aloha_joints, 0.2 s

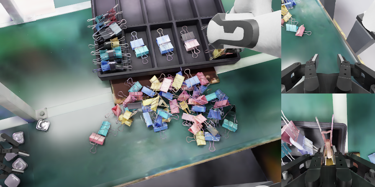R joints 26 24 -32 -123 15 146 32, 578 -379 102, 4 -7 -100, -100 6 -5, 15. L joints -65 -66 94 -134 35 97 63, 342 419 153, -29 -56 -77, -90 42 3, 40. Camera 158 89 936, 36 -10 -93, -27 -96 0
[-1.139, -1.149, 1.634, -2.338, 0.617, 1.701, 1.095, 0.47, 0.448, 0.424, -0.552, -2.145, 0.264, 2.547, 0.565, 0.18]

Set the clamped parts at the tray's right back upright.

[-1.139, -1.149, 1.634, -2.338, 0.617, 1.701, 1.095, 0.47, 0.447, 0.422, -0.554, -2.145, 0.262, 2.545, 0.566, 0.05]
